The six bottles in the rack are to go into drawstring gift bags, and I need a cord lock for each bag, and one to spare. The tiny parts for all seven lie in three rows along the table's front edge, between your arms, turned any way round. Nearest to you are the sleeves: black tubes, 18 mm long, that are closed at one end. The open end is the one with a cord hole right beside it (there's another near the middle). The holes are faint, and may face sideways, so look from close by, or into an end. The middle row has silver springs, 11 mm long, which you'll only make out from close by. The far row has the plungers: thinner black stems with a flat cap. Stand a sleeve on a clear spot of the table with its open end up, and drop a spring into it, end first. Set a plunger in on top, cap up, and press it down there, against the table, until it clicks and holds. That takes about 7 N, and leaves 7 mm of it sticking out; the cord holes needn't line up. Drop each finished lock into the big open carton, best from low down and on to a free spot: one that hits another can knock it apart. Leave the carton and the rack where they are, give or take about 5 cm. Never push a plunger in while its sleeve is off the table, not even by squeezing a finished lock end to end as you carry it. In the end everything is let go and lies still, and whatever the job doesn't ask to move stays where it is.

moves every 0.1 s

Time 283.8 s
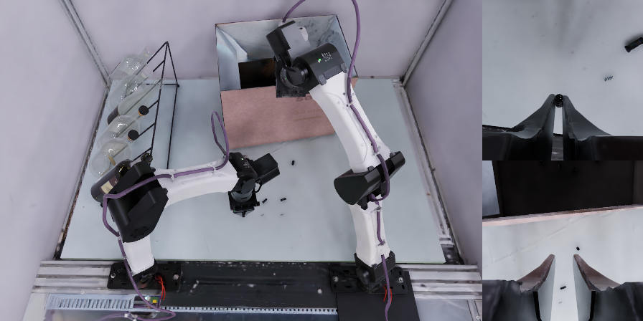C559 R526666396499576565600500502019 L496728341496597523599500515008

R512526463490521499500 L517478535525515496493
R510524465491521500500 L516479536526515496493
R512524465491520500500 L514481534525514496493
R512527463490521500500 L513482533525514497493
R513527462490521501500 L514481535526514496493
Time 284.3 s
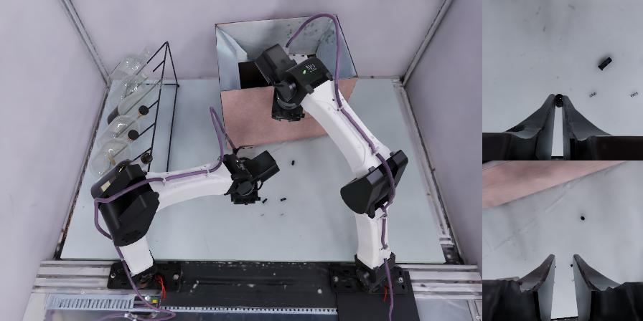C559 R526677387508584554599501485019 L498725349503592540600496502008

R512523465491520501500 L514481534525513496493
R511525464491520502500 L514479535526513495493
R508527464491520503500 L515477537527513494493
R507526465491518503500 L514477534525512494493
R504526466491518505500 L514475537526512493493
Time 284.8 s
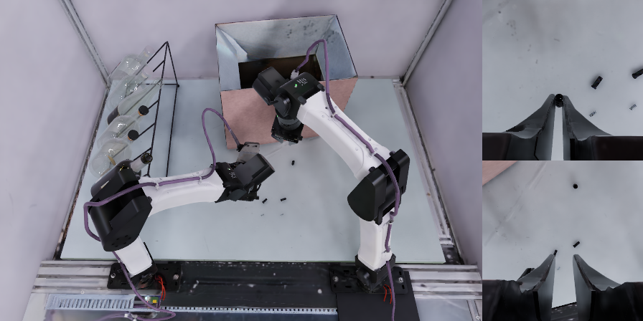C559 R527690376515591538593500463019 L500724356515581557598494484008

R502528466492519507500 L513473539528511493493
R503526467492517506500 L511473537526510493493
R502527466492518507500 L511471537527510492493
R500527467492518508500 L512469538528511491493
R501526469493517507500 L511470535526509491493
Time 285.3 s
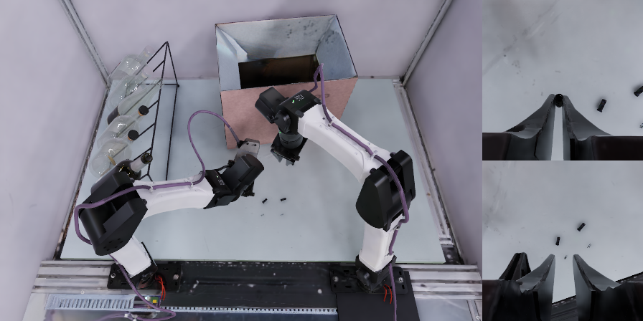C559 R527701367513595526585503447019 L500723363525570567596494471008

R501528467492517508500 L512469534527510490493
R500529467492518509500 L514467533527511488493
R502526468492517508500 L514467529525511488493
R503526466492517507500 L514465528526512488493
R504527465491517507500 L516463528527513487493
